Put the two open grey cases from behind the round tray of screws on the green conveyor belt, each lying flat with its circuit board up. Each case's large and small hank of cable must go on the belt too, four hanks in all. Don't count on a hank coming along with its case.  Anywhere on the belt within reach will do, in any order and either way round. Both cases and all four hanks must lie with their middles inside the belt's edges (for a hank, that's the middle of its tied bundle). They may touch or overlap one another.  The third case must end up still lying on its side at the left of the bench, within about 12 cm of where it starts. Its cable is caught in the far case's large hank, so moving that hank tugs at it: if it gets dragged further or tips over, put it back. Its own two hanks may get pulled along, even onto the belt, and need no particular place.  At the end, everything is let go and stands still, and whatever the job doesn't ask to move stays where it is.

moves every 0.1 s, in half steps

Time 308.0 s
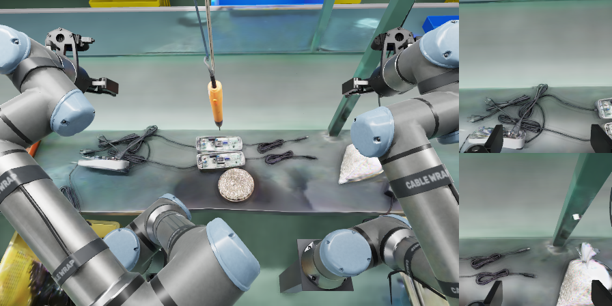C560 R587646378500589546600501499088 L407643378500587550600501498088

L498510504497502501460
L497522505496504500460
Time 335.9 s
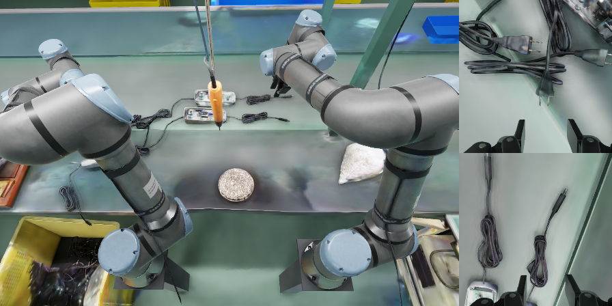C560 R540711441476597495521500402042 L360720421500600500446500416047

hold
hold
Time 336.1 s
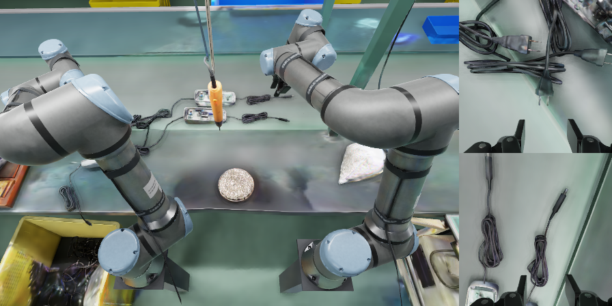C560 R540711441476597495521500402042 L360720421500600500446500416047

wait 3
L505510498
L507520494
L514540489500502500500
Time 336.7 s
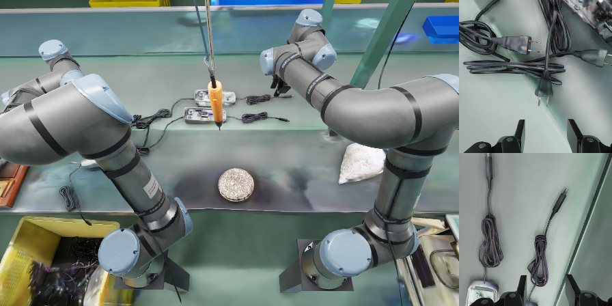C560 R540711441476597495521500402042 L360720421500600500446500416047

L519556482
L520568481
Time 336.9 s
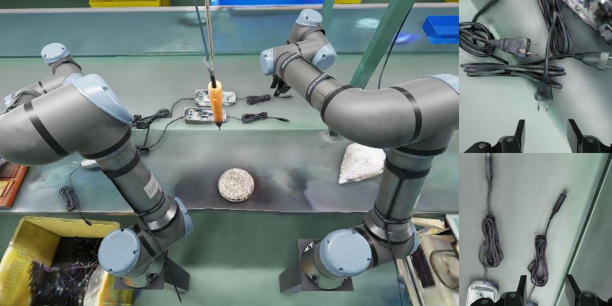C560 R540711441476597495521500402042 L361723420500600501445500416047

L520576481
L515574487
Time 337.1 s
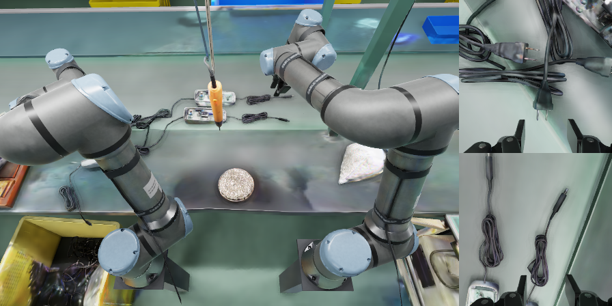C560 R540711442476597495521500402042 L362727419500600501445500416047

L510570492
L507566494
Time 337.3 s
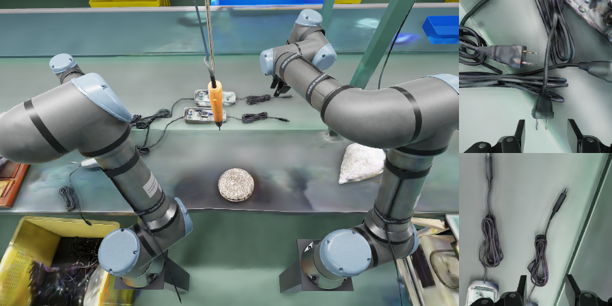C560 R540711441476597495521500402042 L362731418500600501445500416047

L503564497
L503558499
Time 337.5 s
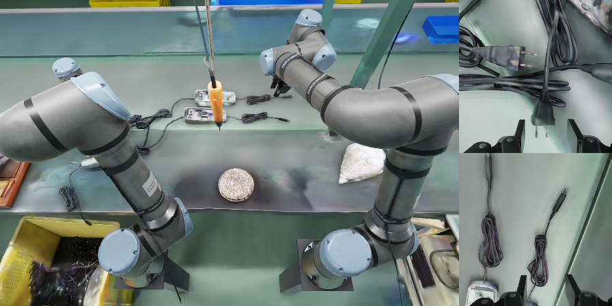C560 R540711441476597495521500402042 L363735418500600501445500416047

L503556499
L503546499
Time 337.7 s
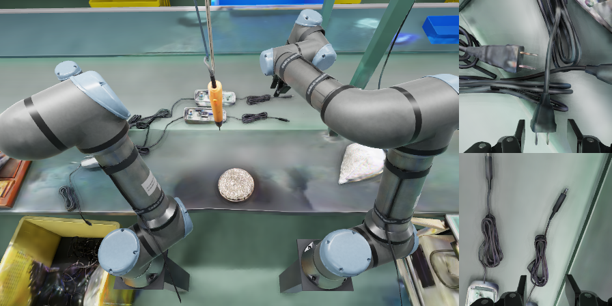C560 R540711441476597495521500402042 L363738418500600501445500416047

L503538499
L502524501498502499460
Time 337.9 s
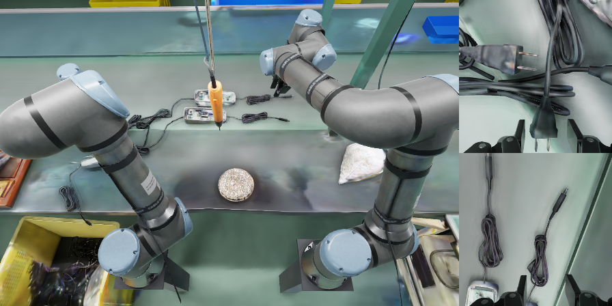C560 R540711441476597495521500402042 L363740418500600501445500416047

L502514501498502499460
L502508501498502499460
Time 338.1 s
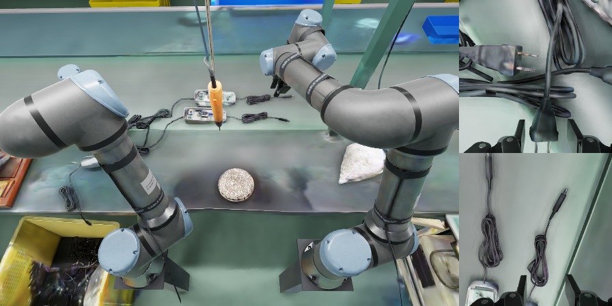C560 R540711441476597495521500402042 L363741418500600500445500417041

L502504501
L500502500500500500465
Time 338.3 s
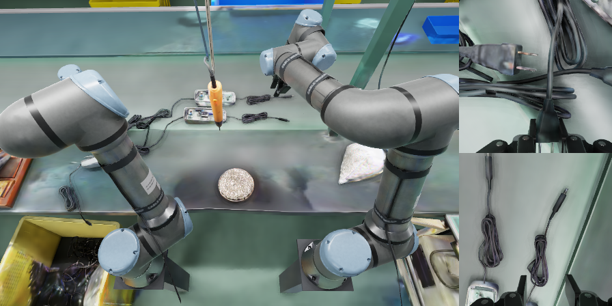C560 R540711441476597495521500402042 L363741418500600500445500417024

L500502500500500500477
L503490499502500505478
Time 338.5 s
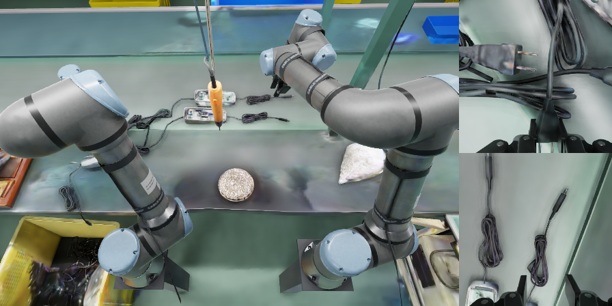C560 R540711441476597495521500402042 L363741418500600500444500417023

L505478498506500511478
L509452495513500524490
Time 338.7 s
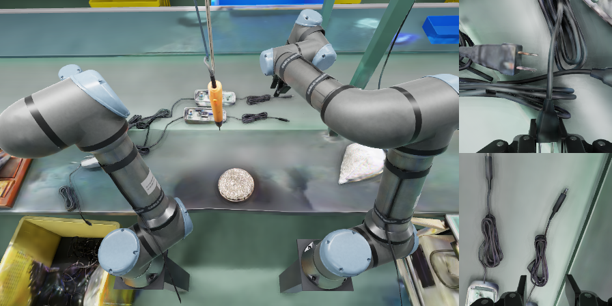C560 R540711441476597495521500402042 L363741418498600501444499417023

L511426494520500533490
L515404491525500542490
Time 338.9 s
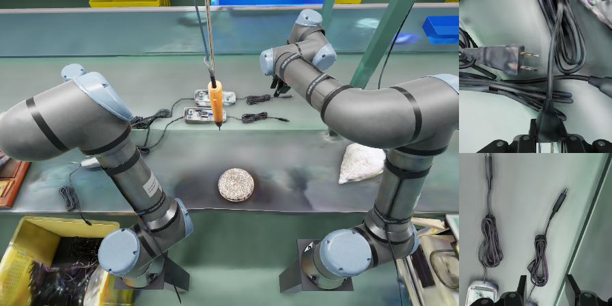C560 R540711441476597495521500402042 L364737417492600504444499417023

L518390491528500548490
L524374487532500555490
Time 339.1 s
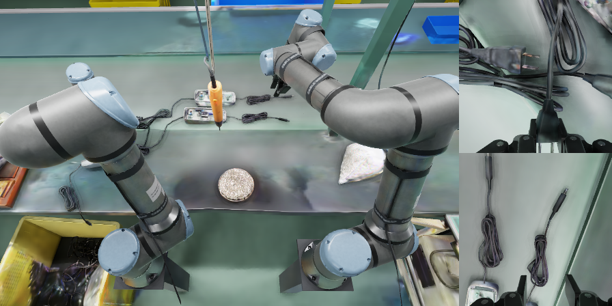C560 R540711441476597495521500402042 L365731417482598510444498417023

L527364484535500558490
L530360483531500552490
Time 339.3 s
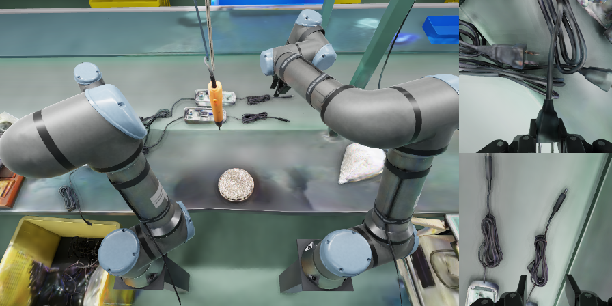C560 R540711441476597495521500402042 L366723416470594516444497417023

L531360481529500547490
L527366484522500534490
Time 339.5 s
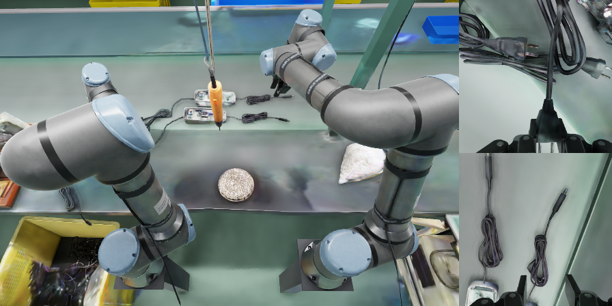C560 R540711441476597495521500402042 L368715415461589522445496417023

L523372484515500525490
L518390489510500516490
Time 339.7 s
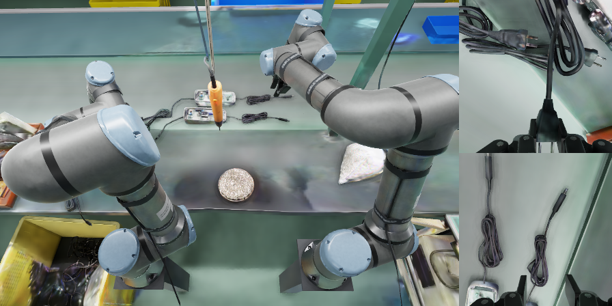C560 R540711441476597495521500402042 L369707414456586525445496417023

L513408491507500510490
L510436493504500506490
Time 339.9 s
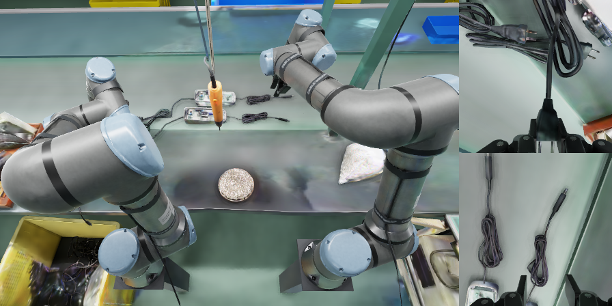C560 R540711441476597495521500402042 L370703414454585526445496417023

L506458496
L503476497
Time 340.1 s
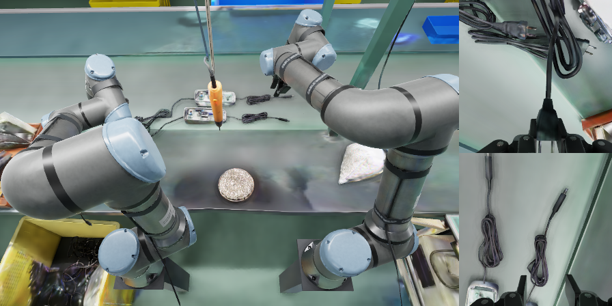C560 R540711441476597495521500402042 L371699413453584527445496417022

L503486499
L500492500
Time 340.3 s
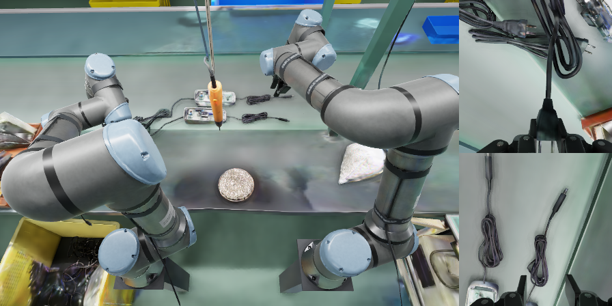C560 R540711441476597495521500402042 L371698413453584527445496417022

L500494500
hold
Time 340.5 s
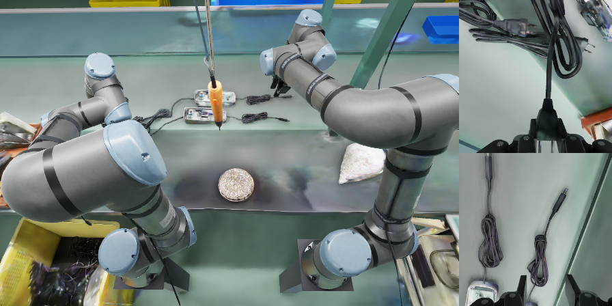C560 R540711441476597495521500402042 L371697413453584527445496417022

hold
hold
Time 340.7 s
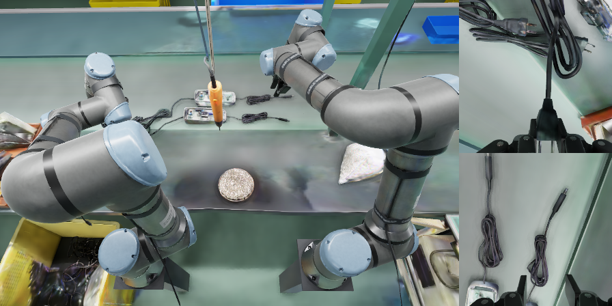C560 R540711441476597495521500402042 L371697413453584527445496417022

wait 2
L494504517498496495490
L491508533497492492490
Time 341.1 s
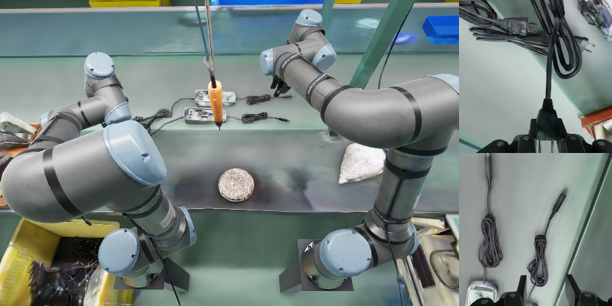C560 R540711441476597495521500402042 L371697414453584527445496416022

L480516572493484481490
L472524604488478473490
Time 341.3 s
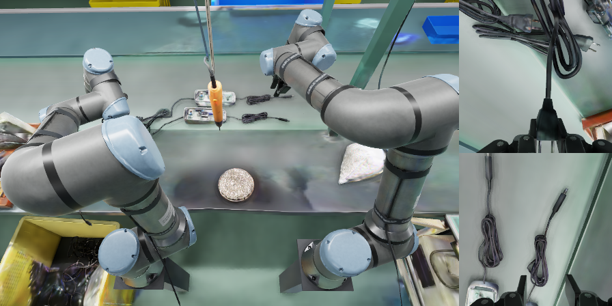C560 R540711441476597495521500402042 L370698417455586525448497415022

L465534638486470463490
L460540658484464458490
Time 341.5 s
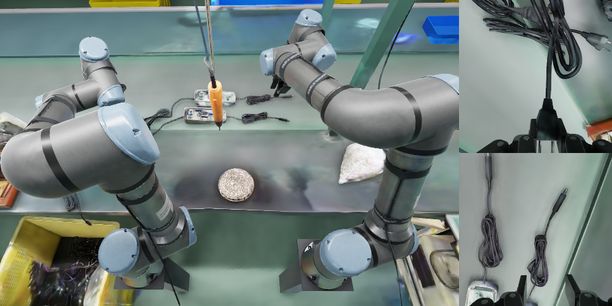C560 R540711441476597495521500402042 L368699425460589520452498412022

L458548661483460455490
L458554657486458454490
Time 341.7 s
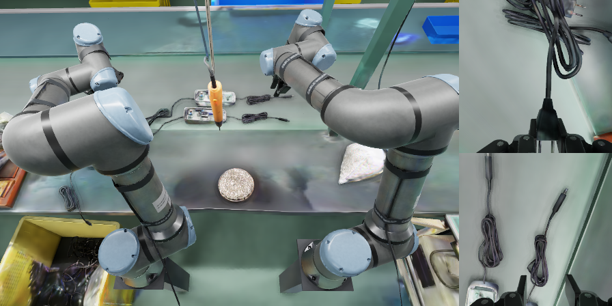C560 R540711441476597495521500402042 L365702435467593514459499409022

L461578643486456454490
L463600633489454453490
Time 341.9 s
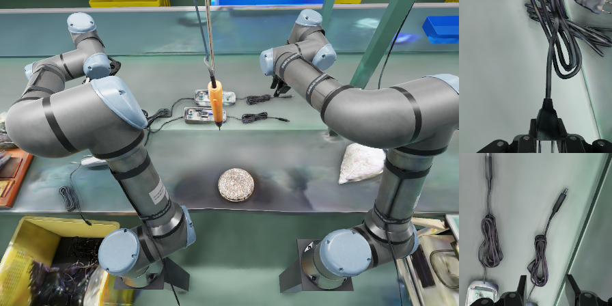C560 R540711441476597495521500402042 L363705444475596509468500405022

L466632621491452454490
L468656613491450454490
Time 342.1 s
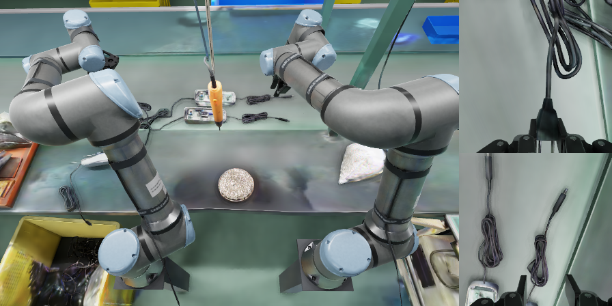C560 R540711441476597495521500402042 L360712452484599505477501403022

L474664594492456461490
L479662578493462468490
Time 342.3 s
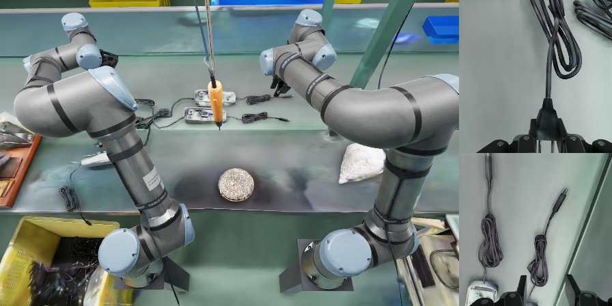C560 R540711441476597495521500402042 L359722458492600502487501401022

L486642553495474478490
L492624536497484488490
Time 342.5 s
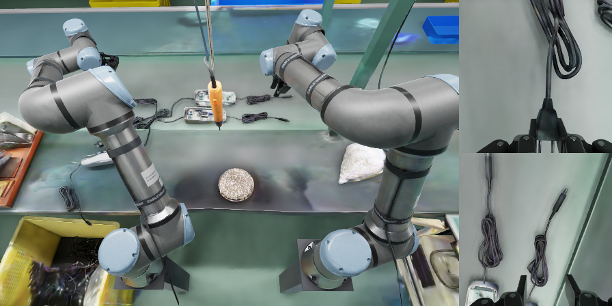C560 R540711441476597495521500402042 L358731462498600500493500400022

L496604522499492493490
L498590514
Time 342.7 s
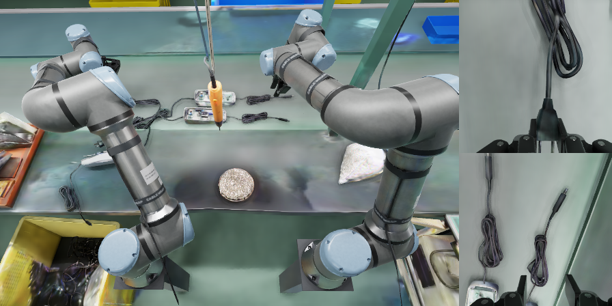C560 R540711441476597495521500402042 L357737464499600500496500400022

L498572508
L500560504
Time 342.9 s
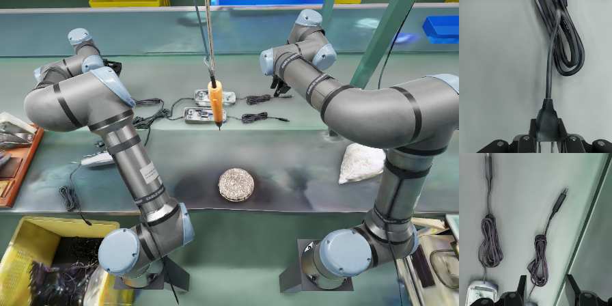C560 R540711441476597495521500402042 L357741465499600501496501400022

L502542501498498499522
L501528498498498499522
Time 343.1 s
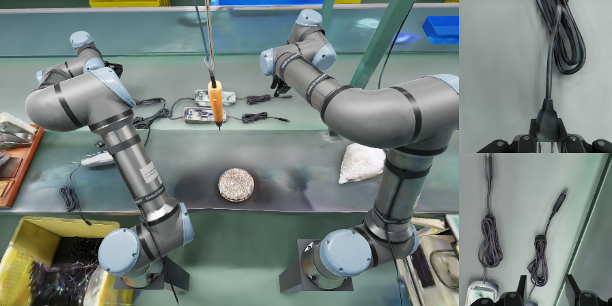C560 R540711441476597495521500402042 L357744465499600500496500400022

L501518498498500499522
L501512498498500499522
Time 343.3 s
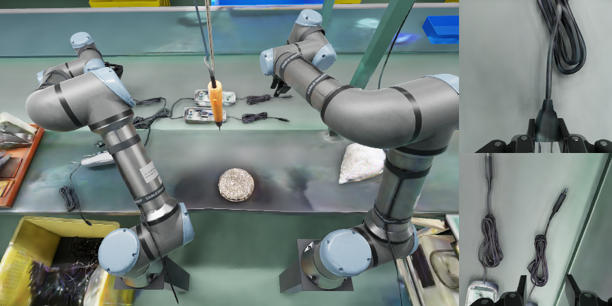C560 R540711441476597495521500402042 L357745465500600500496500400033

L501510498498500499519
L501508498
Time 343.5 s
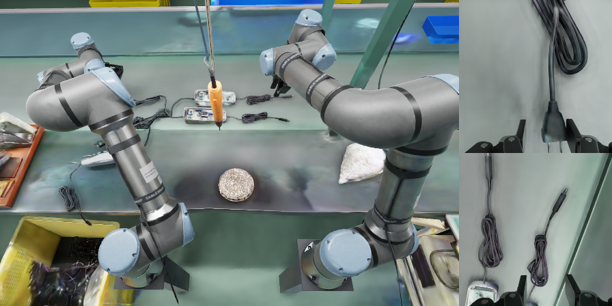C560 R540711441476597495521500402042 L357745465500600500496500400044

L501506498
hold
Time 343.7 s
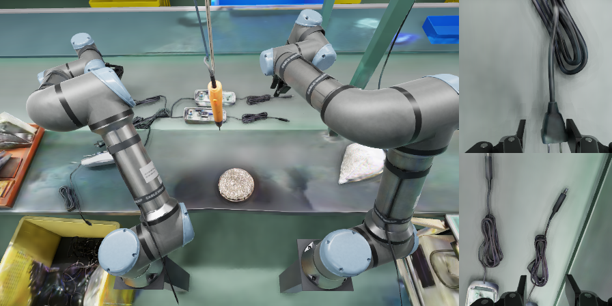C560 R540711441476597495521500402042 L357746464500600500496500400044

hold
hold
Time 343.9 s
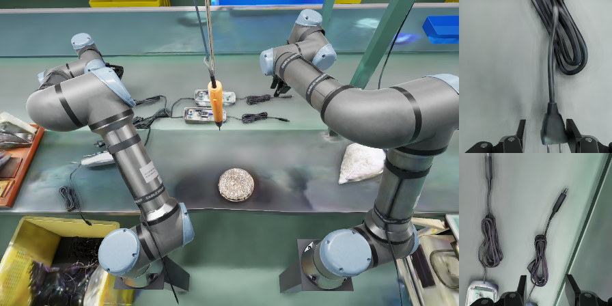C560 R540711441476597495521500402042 L357746464500600499496499400044

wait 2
L500482500
L502466501
L503434499
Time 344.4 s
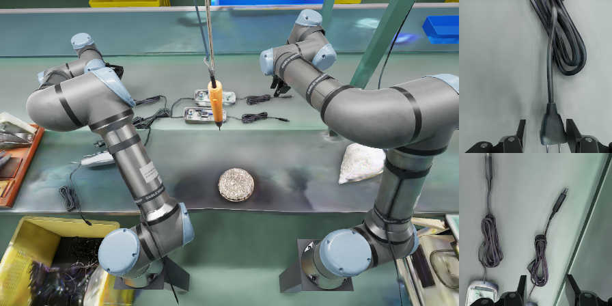C560 R540711441476597495521500402042 L357745464500600499496499400044

L503404499
L510384489
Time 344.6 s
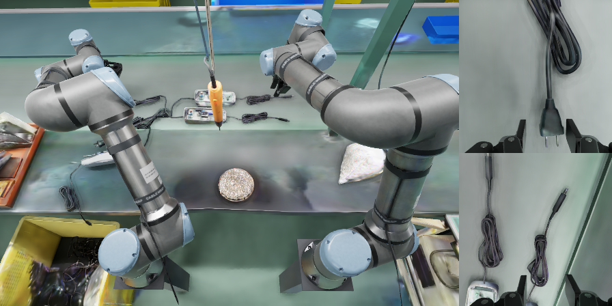C560 R540711441476597495521500402042 L358740464500600499496499400044

L518374480
L541360450
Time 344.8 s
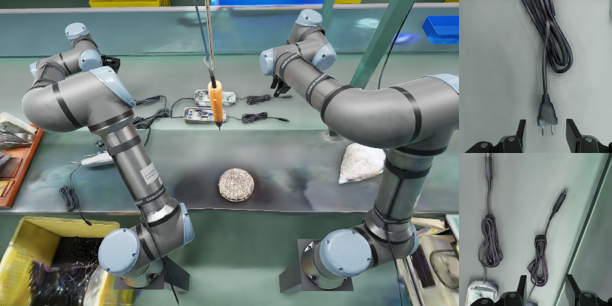C560 R540711441476597495521500402042 L359733463500600499496499400044

L561348425
L583344397
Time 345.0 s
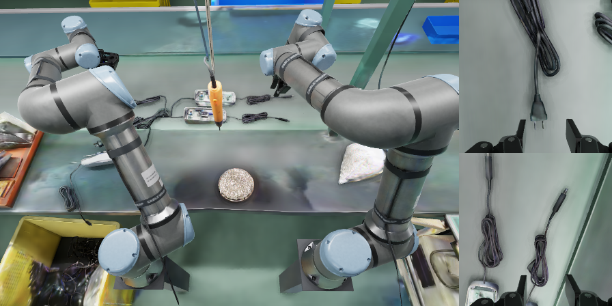C560 R540711441476597495521500402042 L362724459500600499496499400044

L598340378
L599354376
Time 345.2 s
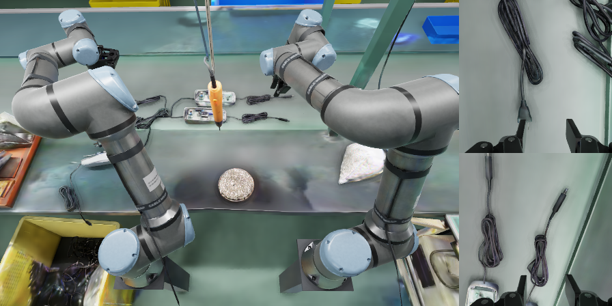C560 R540711441476597495521500402042 L367715452500600499496499400044

L596368379
L575402405
